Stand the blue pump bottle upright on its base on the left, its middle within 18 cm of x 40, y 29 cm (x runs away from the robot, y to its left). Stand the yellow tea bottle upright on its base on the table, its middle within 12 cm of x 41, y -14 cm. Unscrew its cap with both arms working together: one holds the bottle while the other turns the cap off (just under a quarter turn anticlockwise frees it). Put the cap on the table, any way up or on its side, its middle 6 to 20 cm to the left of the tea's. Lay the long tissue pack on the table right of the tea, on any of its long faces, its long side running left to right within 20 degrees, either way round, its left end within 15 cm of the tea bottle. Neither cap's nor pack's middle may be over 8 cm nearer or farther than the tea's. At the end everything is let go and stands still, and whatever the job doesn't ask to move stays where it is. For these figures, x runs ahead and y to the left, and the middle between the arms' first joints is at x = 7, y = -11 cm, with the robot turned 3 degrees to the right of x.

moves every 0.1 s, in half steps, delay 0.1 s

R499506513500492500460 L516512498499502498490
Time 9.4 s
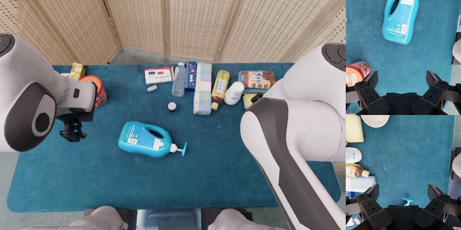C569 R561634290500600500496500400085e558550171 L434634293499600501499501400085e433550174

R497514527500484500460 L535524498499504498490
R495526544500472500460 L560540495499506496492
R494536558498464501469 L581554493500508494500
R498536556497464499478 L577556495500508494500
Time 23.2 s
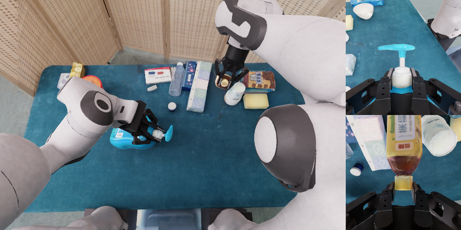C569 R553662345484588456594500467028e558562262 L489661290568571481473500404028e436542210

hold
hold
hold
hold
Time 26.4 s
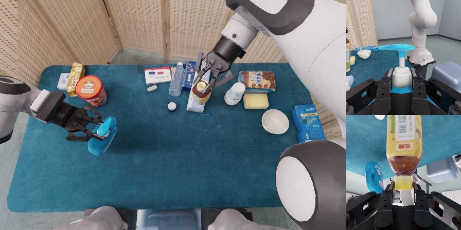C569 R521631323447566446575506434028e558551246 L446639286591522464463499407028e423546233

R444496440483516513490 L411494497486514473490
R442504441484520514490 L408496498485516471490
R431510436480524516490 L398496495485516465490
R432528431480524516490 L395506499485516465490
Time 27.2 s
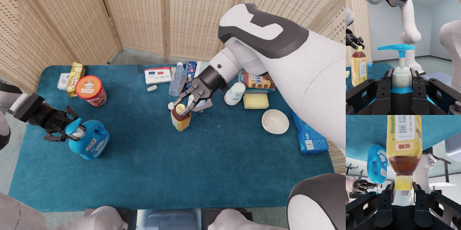C569 R504639306428547448559502420028e557547237 L423644287590495457457500410028e410561258

R469556469490514512490 L449514500491512482490
R476540481493508511490 L459500498494512483490
R481534490495504510490 L466492495495510487490
R482530498497502510490 L472492493497510491490
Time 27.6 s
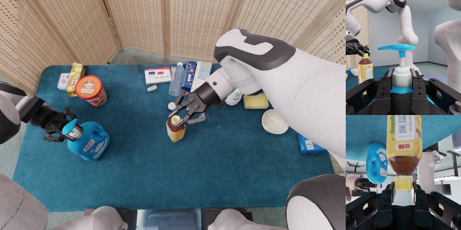C569 R501648300423542451553499415028e557547238 L419649288589488456455500411028e405569265

R484528502499502509490 L478494491497508493490
R484524504498500507490 L479496491498508494490
R486520503498500507490 L479498491498508494490
R486516503498500507490 L481500490498508494490
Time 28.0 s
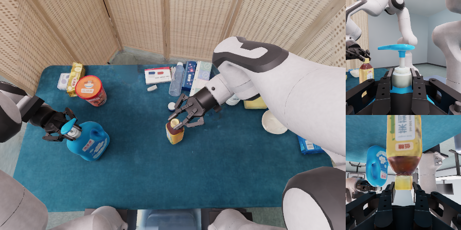C569 R501653299422541453551498414028e557548240 L418650289588487455455500411028e405570266

R487514505499498509490 L481500490498508494490
R487514505499498509490 L481498490499508496490
R487514505499498509490 L481498490499508496490
R486510507501498508490 L481498490499508496490
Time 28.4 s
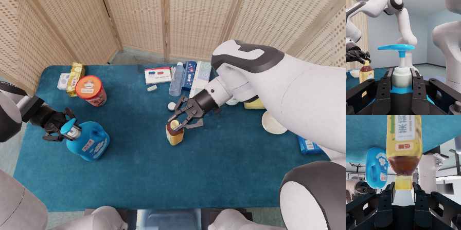C569 R501656299422541453551498414028e557549241 L418650289588486455454500411028e404571266

R486504507500498506490 L484498491499506496490
R487500505500498506490 L485500495
R487496505500498506490 L490500495
R487496505500498506490 L493500498
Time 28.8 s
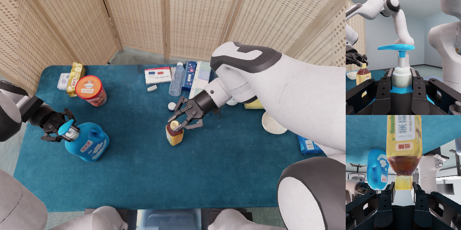C569 R501657299422540453551498414028e556549242 L416649288587485452452501412028e403572266

R487496505500498506490
R489496506498498507490
R494498507
R498498507
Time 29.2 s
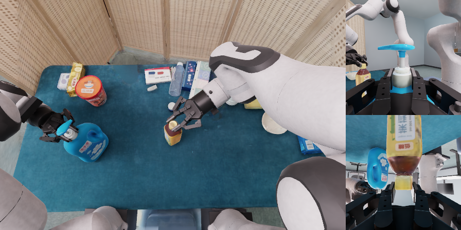C569 R499657299421539453551499414028e556549243 L415649287586484452452501412028e403572266

R502496506
R504496505
R503496503
R503496501
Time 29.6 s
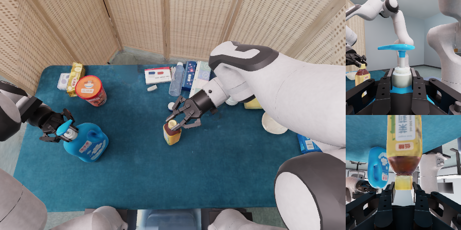C569 R499657300421538452552500414028e556550244 L415649287586484452452501412028e403572266

R501496497
R500496496
R500498496
R500498496
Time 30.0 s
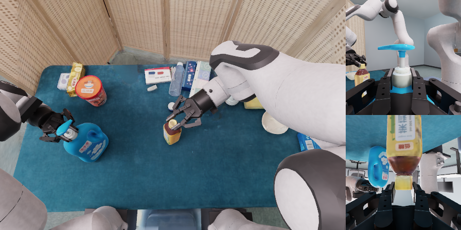C569 R499657300421537452552500414028e556550245 L415649287586484452452501412028e403572266

hold
hold
R501498497501500497540 L503500501500500500540
R501498497501500497540 L503500501500500500540
R501498497501500497540 L503500501500500500540
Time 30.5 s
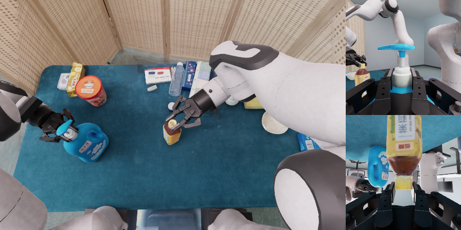C569 R499656300421537452552500415033e556550244 L415649287586484452452501412032e403572266

R502504499501500497540 L503500501500500500532
R504510499501502497539 L502498499500500500524
R503512497499502496530 L502494499497500499515
R503514497499502496521 L502494499497500499507
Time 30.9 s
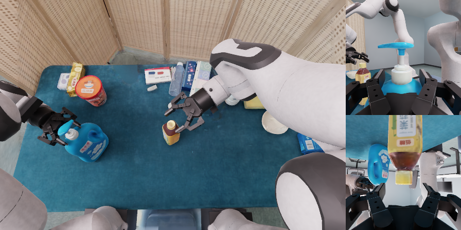C569 R499655300421537452552501415069e556550243 L415650288587485452452501412065e403572266

R503514497499500496512 L502494499
R501514497 L502494499
R502512499 L502494499
R502510499 L501494497
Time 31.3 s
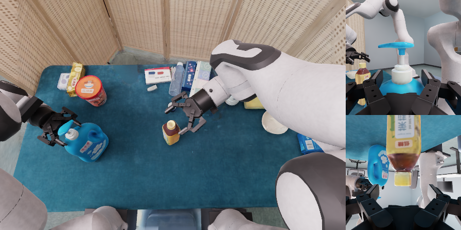C569 R499655300421537452552500414085e556550244 L415650288586485452452501413068e403572267

R500506500 L501494497
R500504500 L501494497
L502494499
L500496500
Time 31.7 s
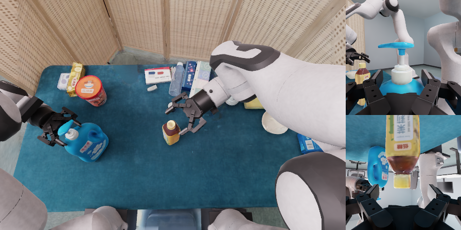C569 R499656300421538452552500414085e556550244 L415650287586485452451500413068e403572267

hold
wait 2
R499516503 L483500513503500501500
R500532504 L466502523
R499560503 L449496547511504502500
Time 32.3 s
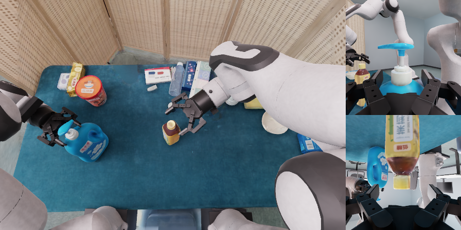C569 R499657300421538452552499414085e556550244 L415649288586484452451500413068e403572267

R499582503 L437492566517510504500
R501596502 L447480582528518507500
R499602503 L463470590536524510500
R498574507 L479478570530522506500
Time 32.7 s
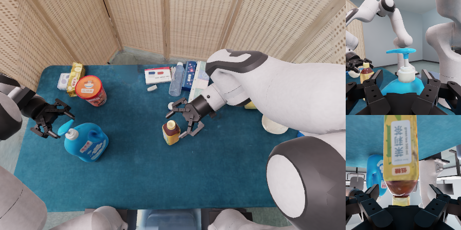C569 R499668299422539452552498414085e556553250 L409647295585491449449505414068e402574268

R497558510502500506500 L498472565533526509500
R494546513504500505500 L513468559538528509500
R495530515504502505500 L512476543530522506500
R494516513504502505500 L527468539535524508500
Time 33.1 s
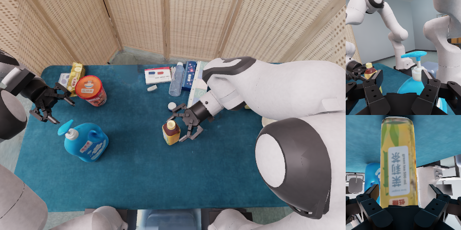C569 R500678299422539451552497415085e556558257 L410642305580502440440515421068e404574269

R493506511504502505500 L539464537540526511500
R493500511504502505500 L531472527536522510500
R493496511504502505500 L545472524541524513500
R493496511504502505500 L556474520545524513500
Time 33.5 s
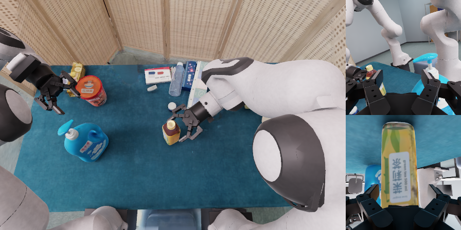C569 R500680299422539451553497415085e556559258 L417637310573513432432523431068e409571268

R495498508504502505500 L546482515540520511500
R494498507 L558482508541522513500
R496500501 L566484501544522514500
L554492497538518509500
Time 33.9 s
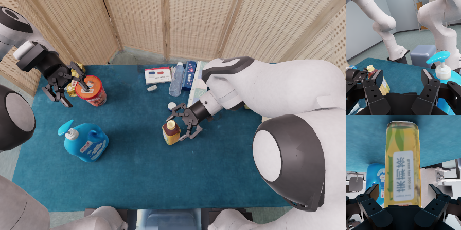C569 R499679300421539452552500415085e556559258 L425633313564528429424530443068e415565265

R500500500498500501460 L565490491540522511500
R500500500498500501460 L570490489545524511500
R500498500498500501460 L555496488538520509500
R500498500500500500460 L565494484540522511500
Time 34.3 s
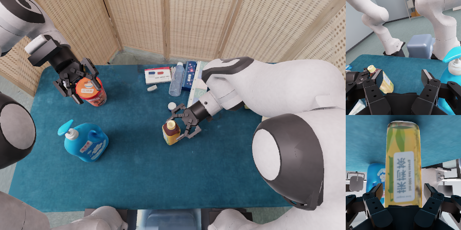C569 R499680300421538452552500415067e556559259 L436630313556542428417534456068e421558259

R500498500500500500460 L570494482545524511500
R500498500500500500460 L555500486538520509500
R500498500500500500460 L562498483541522513500
R500498500500500500460 L568500481545524511500
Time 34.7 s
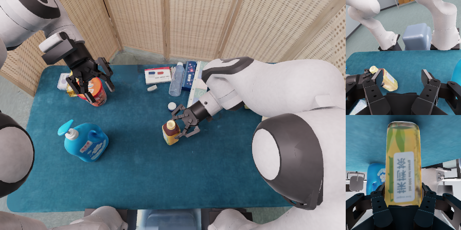C569 R499680300421538452552500415055e556560259 L446629312547555431412537470068e427552250

L554504484540520509500
L561504480542522510500
L567506479545524511500
L551508483538520511500
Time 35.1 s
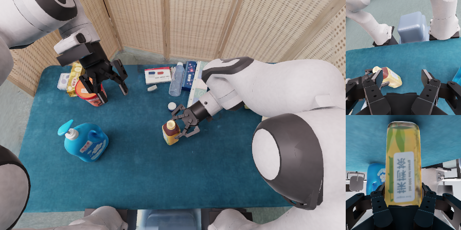C569 R499680300421538452552500415055e556560259 L457628311538567437408537484068e432548241

L559508480541522513500
L565510480545524513500
L550510486538520511500
L558512483540524511500
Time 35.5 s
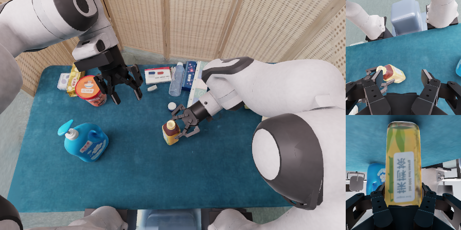C569 R499680300421538452552500415055e556560259 L467629308529579445406534499068e435545232

L562516483545524511500
L549516488538520509500
L556520484540524511500
L560522482545526513500
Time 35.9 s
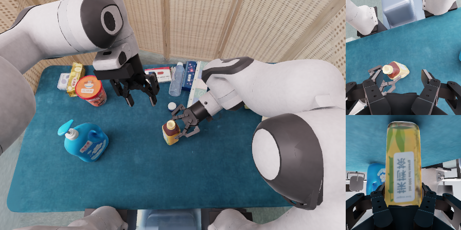C569 R499680300421538452552500415055e556560259 L478630306520587456405529513068e438543223

L547520489538520511500
L554526484541522513500
L556534485545524511500
L541530491538518511500
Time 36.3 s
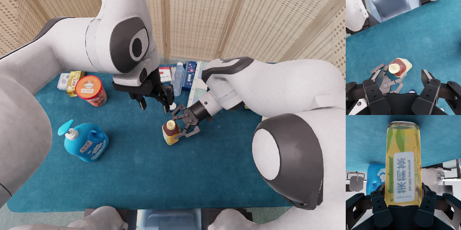C569 R499680300421538452552500415055e556560259 L487633303512594468406522528068e439542215

L543542488538518511500
L543552490541520513500
L533548496536516510500
L530562495533514509500
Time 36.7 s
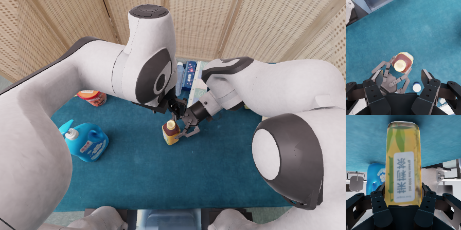C569 R499680300421538452552500415055e556560259 L495640301506598483409512540068e440542210

L523566498531512508500
L516562503528510507500
L510558503521508505500
L505550507517506504500
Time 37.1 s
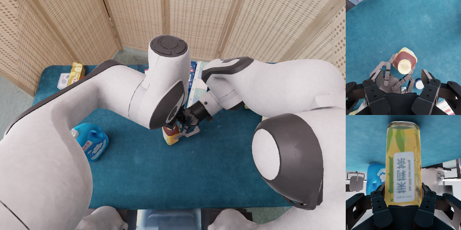C569 R499680300421538452552500415055e555560259 L499649299502600493412505546068e441542208

L503544509513504501500
L505540513511502502500
L507536512511502500500
L509532514509502501500
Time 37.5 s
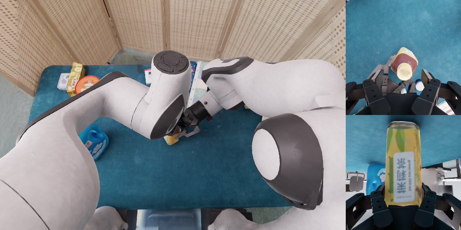C569 R499680300421538452552500415055e555560259 L499655298500600496412502548068e442542209

L509528514509500501500
L509526514509500501500
L509526514508500499500
L509524512506502500500
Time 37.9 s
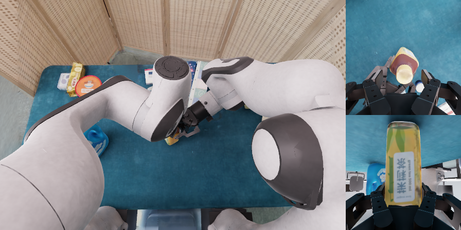C569 R499680300421538452552500415055e555560259 L499658298500600497412502548068e442542210

L507518512506502500500
L507512512506502500500
L507508514508502499500
L507506514509502501500
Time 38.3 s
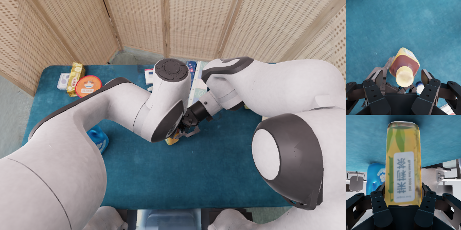C569 R499680300421538452552500415055e555560259 L499660298500600497412502548068e442542212

L507506512509502501500
L507506508
L506506504
L501504504
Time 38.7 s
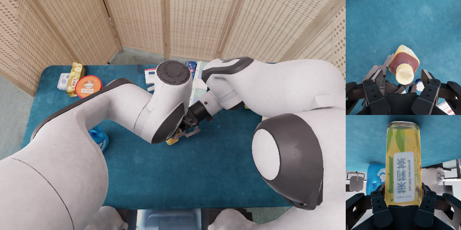C569 R499680300421538452552500415055e555560259 L500661299500600500413500549068e443542212

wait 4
L496498500
L491498499
L489498498
L486498497
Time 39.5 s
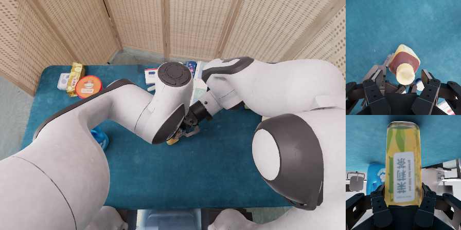C569 R499680300421538452552500415055e555559259 L500661300500600501413500549068e443542212

L488496496
L490496497
L492494496499500498460
L493494498499500498460
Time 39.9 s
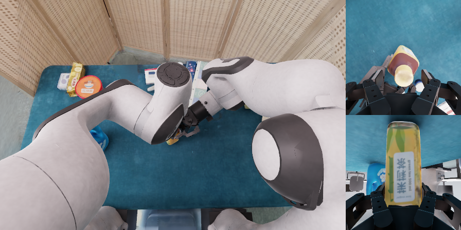C569 R499680300421538452552500415055e555559259 L499662300500600500412500548067e443542212

L493494498499500498460
L495494498499500498460
L496494495500502500460
L498494494500502500462
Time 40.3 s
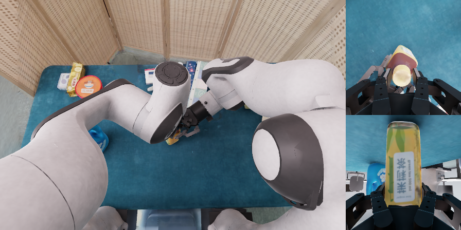C569 R499680300421538452552500414055e555559259 L499662300500600500412500548034e443542212

L498496494500502500471
L500498496499502498472
R504502499 L500498496499502498472
R504502499 L500500496
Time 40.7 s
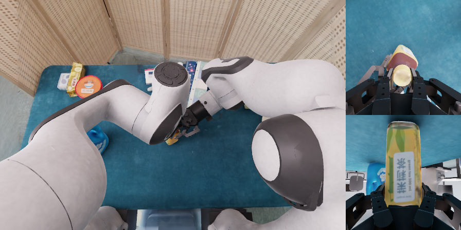C569 R499679300421538452552500415055e555559259 L498661300500600501412500548028e442542211

R504502500
R504502500
R504502500
R505502502 L501500497500480500490
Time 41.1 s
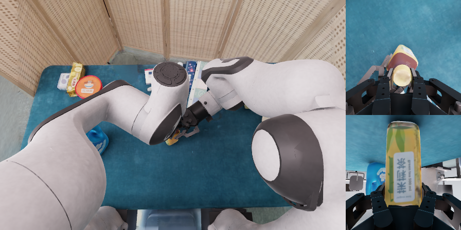C569 R499679300421538452552500415055e555559259 L498661300500600500412500548028e442542211

R505502502 L502500499500458500490
R503502503 L500500500500420500490
R503502503 L500500500501392502490
R503502503 L500500500499368503490
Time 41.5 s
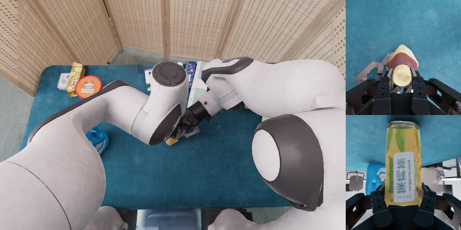C569 R499679300421538452552500415055e555559259 L498661299501600500404501529028e442542211

R503502503 L502500499499356503490
R503502503 L502500499498348501490
L502500499498346501490
L502500499499348503490
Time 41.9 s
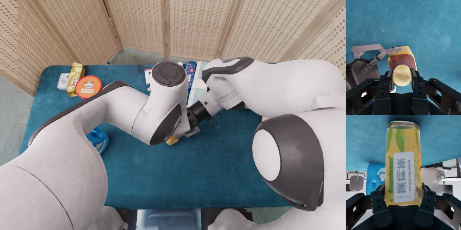C569 R499679300421538452552500414055e555559259 L499661300501600500407501462028e443542210

L501502497499354503490
L501502497499374503490
L501504497499394503490
L501492497498430501490
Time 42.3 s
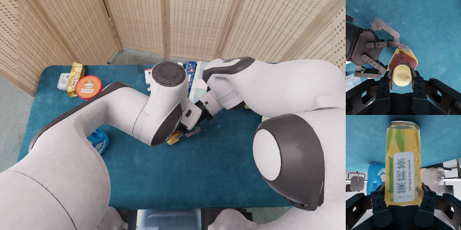C569 R500679301421538453551500414055e556559259 L499660300501600501451501413028e444542209

R497498497 L500482496496456501490
R496498495 L500466496496476501490
R496498495 L500454496497484503490
R496498495 L501450497497488503490
